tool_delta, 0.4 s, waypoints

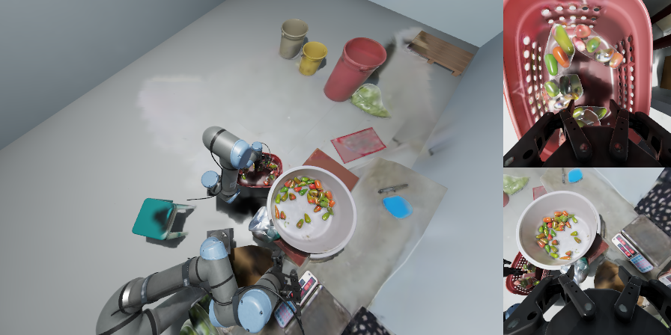R 136 729 -225, 45 89 3, 9 0 -100, 88. L 43 1217 388, 3 98 -19, -16 -18 -97, 73. Camera 1633, 0 95 30, 100 0 0

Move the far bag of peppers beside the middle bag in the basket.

L408462481513491564500
